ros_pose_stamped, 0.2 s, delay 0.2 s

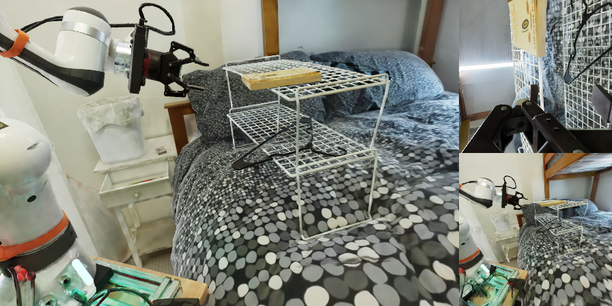R 424 -203 374, 43 -83 -35, -16 32 -94, 61. Camera -229 -558 490, 82 39 -43, 37 -92 -12
pose: {position: {x: 0.4244, y: -0.2031, z: 0.3741}, orientation: {x: -0.193, y: 0.799, z: -0.552, w: 0.138}}
gripper: {position: 0.0614}

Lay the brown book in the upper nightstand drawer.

pose: {position: {x: 0.4002, y: -0.2559, z: 0.3950}, orientation: {x: -0.195, y: 0.783, z: -0.574, w: 0.142}}
